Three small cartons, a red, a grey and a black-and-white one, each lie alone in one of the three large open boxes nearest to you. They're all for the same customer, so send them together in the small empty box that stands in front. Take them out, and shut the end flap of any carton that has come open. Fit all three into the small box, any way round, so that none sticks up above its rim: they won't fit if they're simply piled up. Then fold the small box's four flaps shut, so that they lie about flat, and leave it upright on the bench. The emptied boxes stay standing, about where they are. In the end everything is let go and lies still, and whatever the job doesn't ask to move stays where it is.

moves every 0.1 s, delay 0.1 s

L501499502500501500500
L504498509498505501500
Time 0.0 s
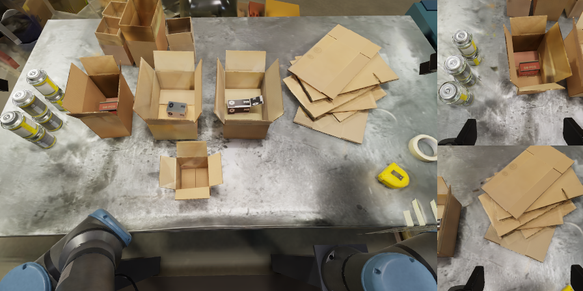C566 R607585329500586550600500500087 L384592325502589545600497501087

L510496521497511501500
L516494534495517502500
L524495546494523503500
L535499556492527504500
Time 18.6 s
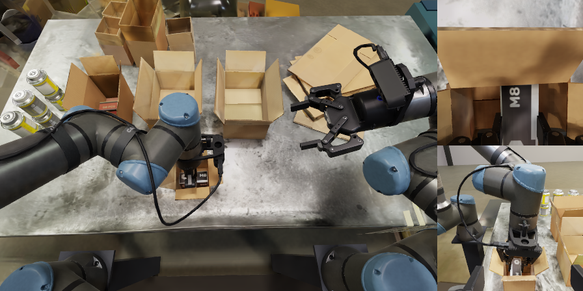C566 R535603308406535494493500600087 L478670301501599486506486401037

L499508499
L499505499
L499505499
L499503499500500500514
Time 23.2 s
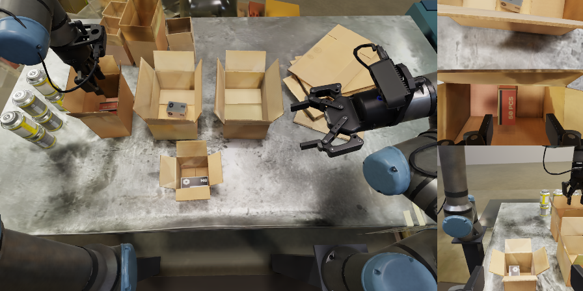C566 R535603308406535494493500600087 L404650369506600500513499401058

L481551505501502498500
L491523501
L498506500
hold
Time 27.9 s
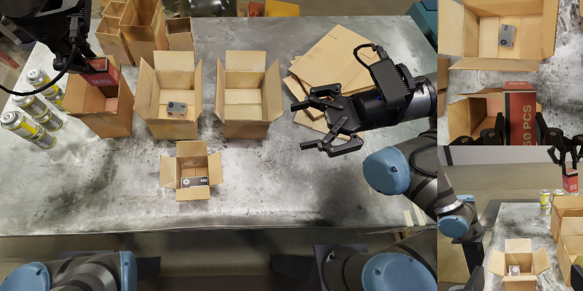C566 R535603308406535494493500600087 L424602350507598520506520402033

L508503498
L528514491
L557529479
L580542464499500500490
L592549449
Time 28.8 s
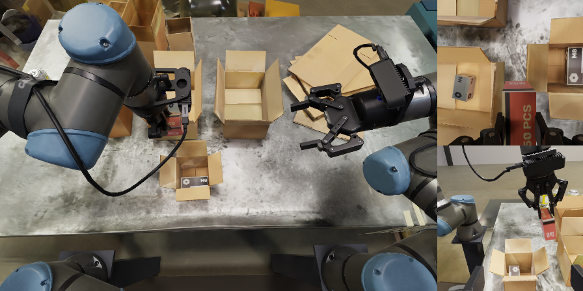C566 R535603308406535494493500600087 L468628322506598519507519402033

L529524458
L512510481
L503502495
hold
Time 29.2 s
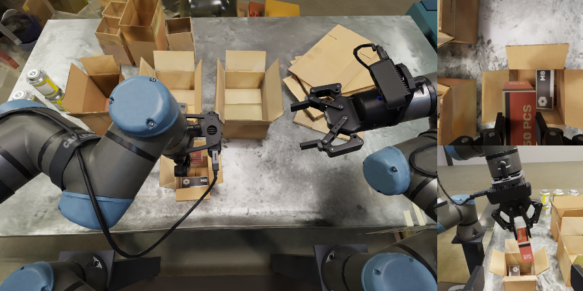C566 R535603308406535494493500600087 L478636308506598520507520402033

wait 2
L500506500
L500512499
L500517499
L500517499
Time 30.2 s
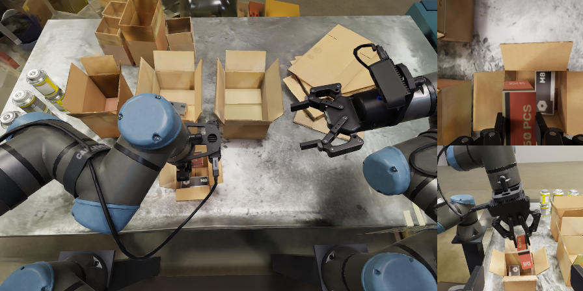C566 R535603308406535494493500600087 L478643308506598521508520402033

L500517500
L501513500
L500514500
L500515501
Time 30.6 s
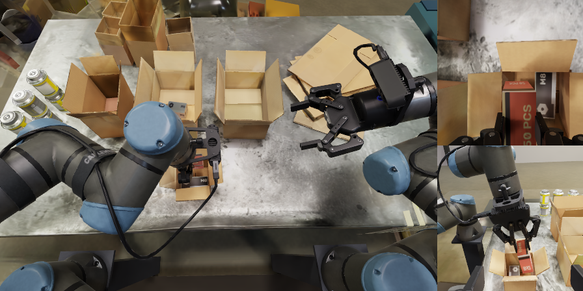C566 R535603308406535494493500600087 L478648308506598521508520402033

L499518502
L500517502
L499517502
L500512501
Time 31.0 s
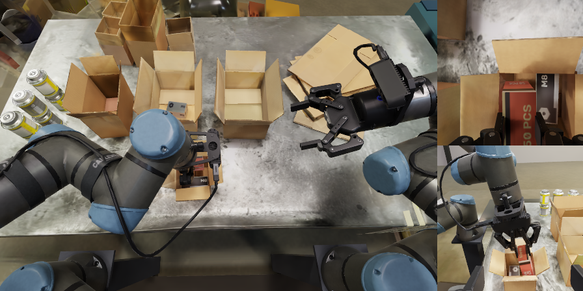C566 R535603308406535494493500600087 L478654308506598521508520402033

L499512501
L500513500
L500518500
L500518500
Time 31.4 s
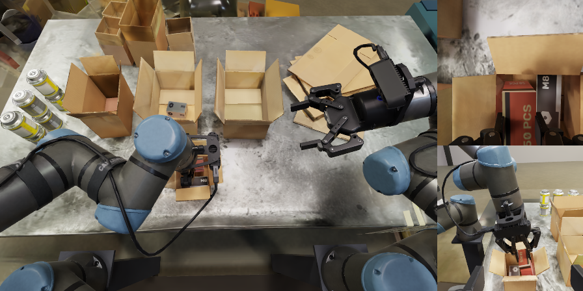C566 R535603308406535494493500600087 L478658308506598521508520402033

L500518500
L500517499
L500517499
L500517499
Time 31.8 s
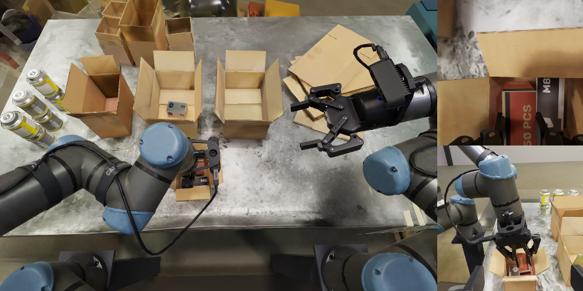C566 R535603308406535494493500600087 L478664309506598521508520402033

L500516500
L500515500
L500511499
L500508499
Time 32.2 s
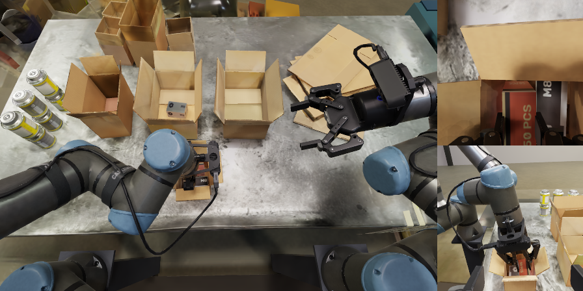C566 R535603308406535494493500600087 L478669309506598521508520402033

L500505499
L500504500
L500502499500500500514
L500501500500500500507
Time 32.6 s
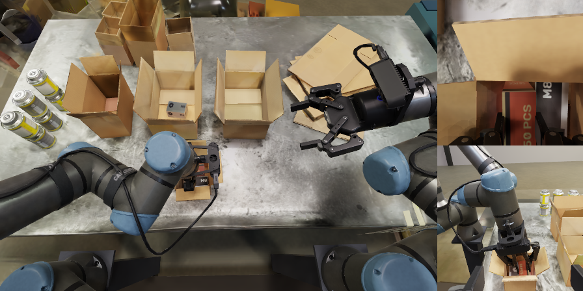C566 R535603308406535494493500600087 L478671309506598521508520402033

L500501499500500500507
hold
hold
hold
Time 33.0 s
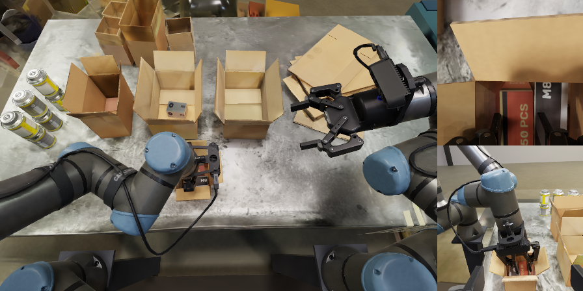C566 R535603308406535494493500600087 L478671308506598521508520402040

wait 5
L500494500
L500488500
L500474498
L501464496
L499452501494505502531
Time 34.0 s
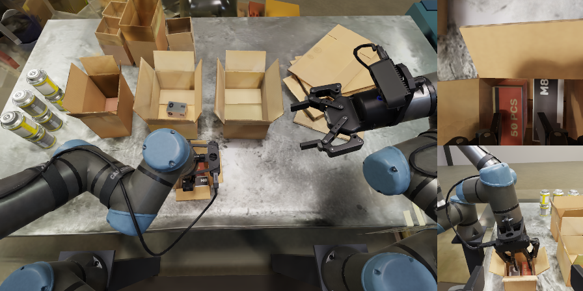C566 R535603308406535494493500600087 L478666308506598520508520402040

L497446508488510504531
L490450526484514506528
L486459537485513506515
L482467547490508504500
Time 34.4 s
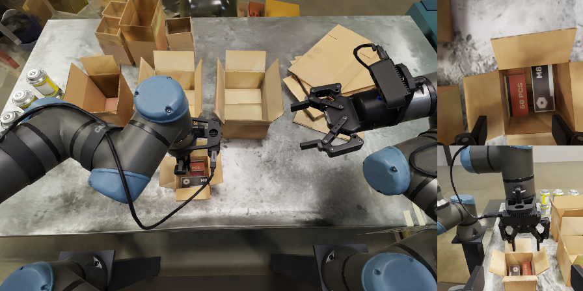C566 R535603308406535494493500600087 L476648312502600506495506400069

L483468548496503502500
L482469548
L482468549
L482468549
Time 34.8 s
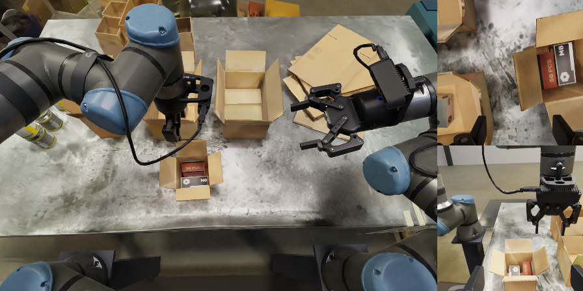C566 R535603308406535494493500600087 L470637330499600500490500401070

L482468549
L489480530
L495491513
hold
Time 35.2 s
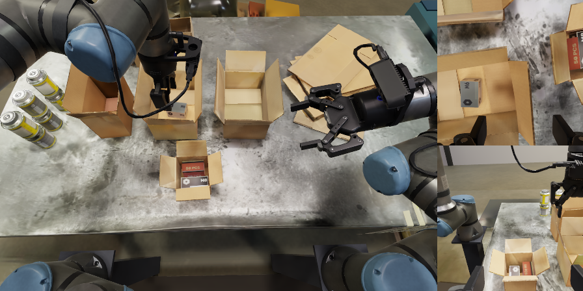C566 R535603308406535494493500600087 L465627344499600500490500401070

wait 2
L499508508500500499500
L497533529499501498500
L492565554499502496500
L486592568499503495500
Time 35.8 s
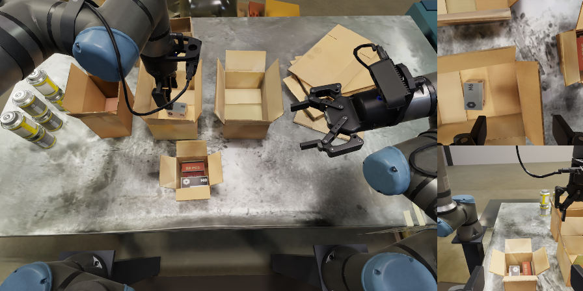C566 R535603308406535494493500600087 L465634350501600499489499401070

L481601565500503494500
L480593552500502495500
L484565532500501496500
L491531514
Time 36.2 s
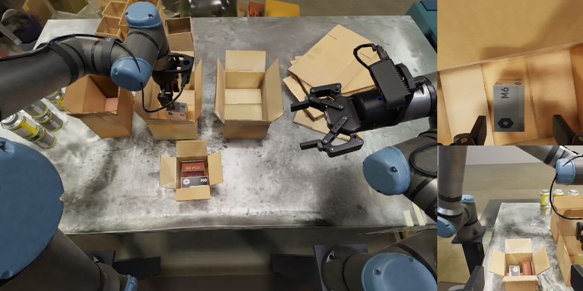C566 R535603308406535494493500600087 L459668372507600499486500401070

L497508503
hold
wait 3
L501506499
L502512499
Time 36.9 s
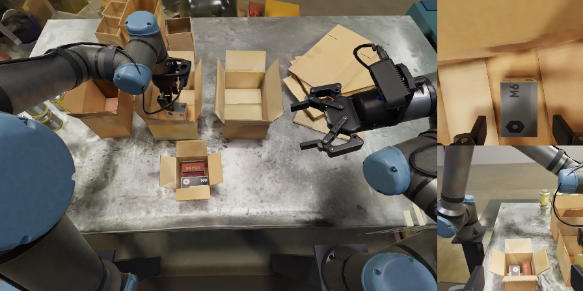C566 R535603308406535494493500600087 L458673374509600499486500401070

L503513498
L503513499
L503514499
L502511500
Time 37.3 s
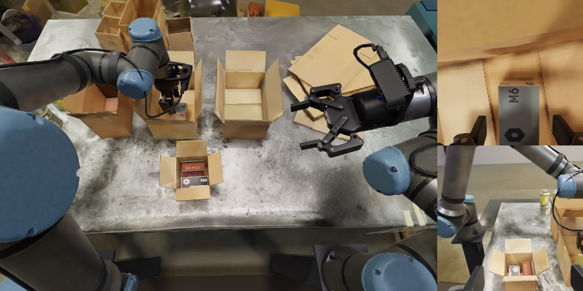C566 R535603308406535494493500600087 L458677374509600499486500401070

L502508499
L501506499
L501507499
L501505500
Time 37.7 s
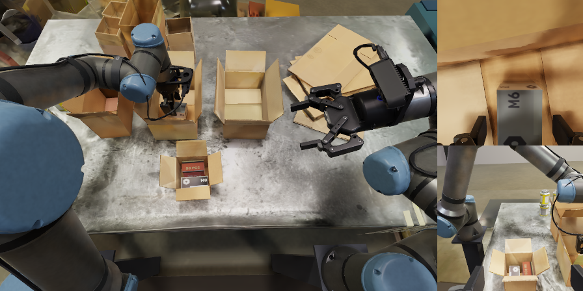C566 R535603308406535494493500600087 L458680374509600499486500401070

L501503500500501500462
L501501500500501500462
L501500499500501500464
L501500499499500500482
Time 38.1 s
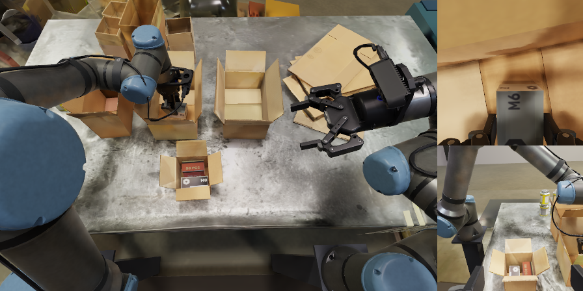C566 R535603308406535494493500600087 L458681374509600499485500401048

L501500499499500500487
L501500499500500500487
L501500500500500500487
hold
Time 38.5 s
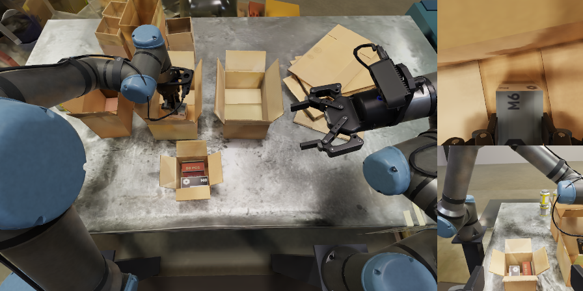C566 R535603308406535494493500600087 L459681374509600498485500401045

hold
hold
hold
L500490500
L499480500
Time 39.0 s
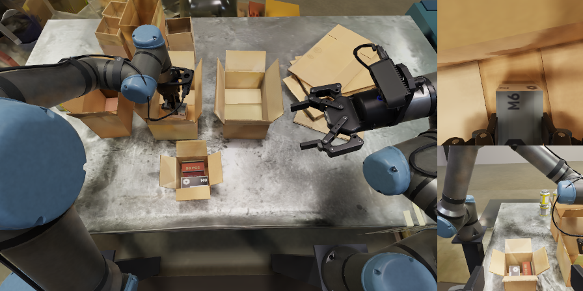C566 R535603308406535494493500600087 L459681374509600498485499401045

L497458501
L495444502
L495434503
L497435502
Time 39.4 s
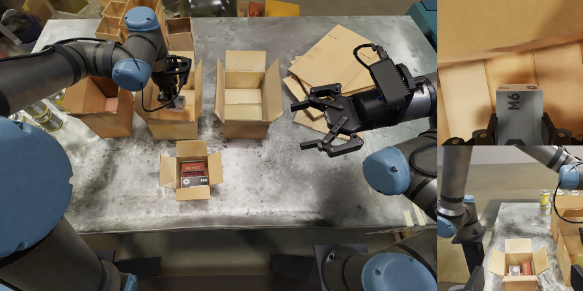C566 R535603308406535494493500600087 L458667373509600497485499401045

L501437493
L504439484
L509448469
L512454460
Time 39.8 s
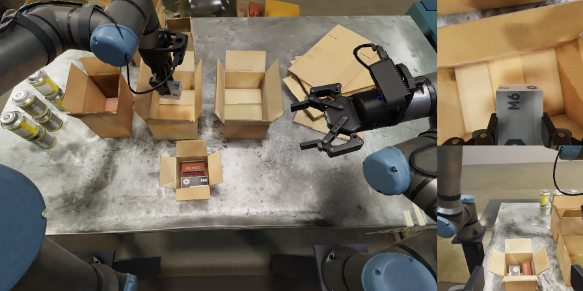C566 R535603308406535494493500600087 L458645370509600497485499401045

L514461451496493500490
L514462450490487501490
L515463450487483501490
L515462450487483500490
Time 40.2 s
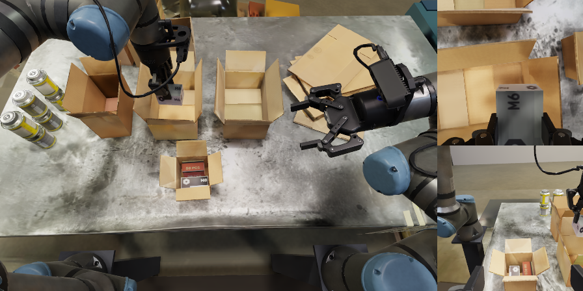C566 R535603308406535494493500600087 L463631352508599491495491401045

L509475468493489500490
L504488487497495500490
L500498501
L500498501
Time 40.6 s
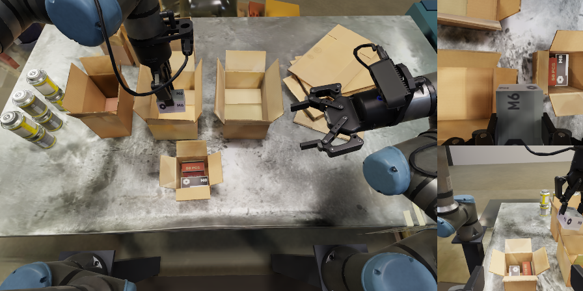C566 R535603308406535494493500600087 L466623342510598483507482402045

hold
hold
L504503492
L514514471
L526529442
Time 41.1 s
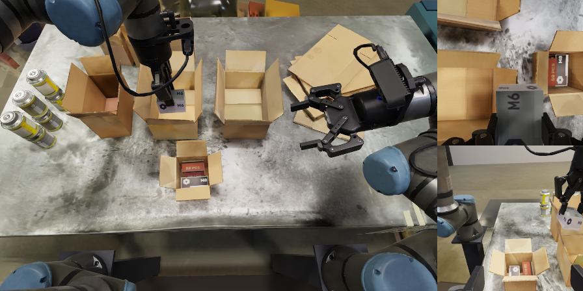C566 R535603308406535494493500600087 L467624340510598483507482402045

L531541419
L528545410
L520542418
L511529443
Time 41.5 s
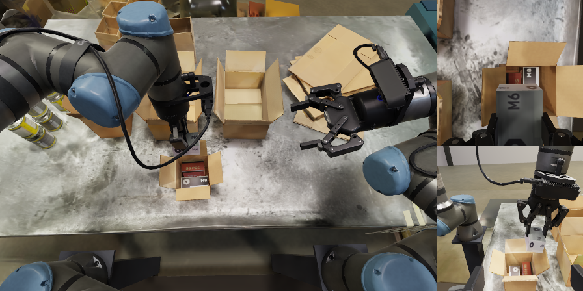C566 R535603308406535494493500600087 L476638312509598483507482402045

L504514474
L501503493
hold
hold
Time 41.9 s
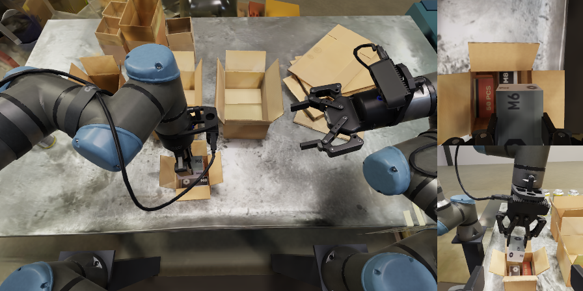C566 R535603308406535494493500600087 L478644302510598483507482402045

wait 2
L500506500
L500512500
L500517500
L499517500
L500517500
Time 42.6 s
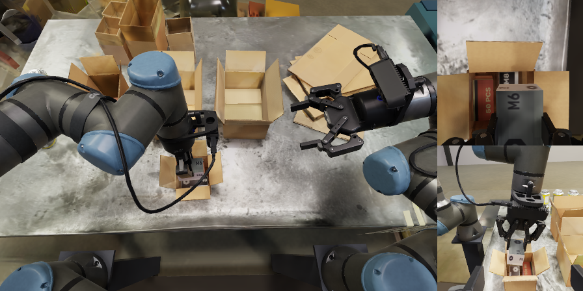C566 R535603308406535494493500600087 L478648302510598483507482402045

L500511500
L500511500
L500513500
L500517500
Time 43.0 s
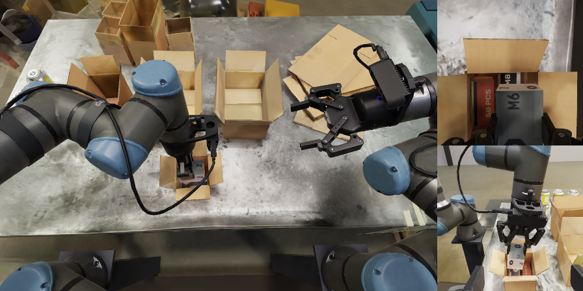C566 R535603308406535494493500600087 L478653302510598483507482402045

L500517500
L500514500
L500514500
L500515500
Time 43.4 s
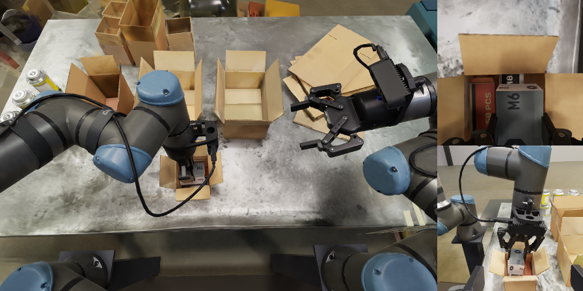C566 R535603308406535494493500600087 L478658302510598483507482402045

L500517500
L500517500
L500513500
L499512499
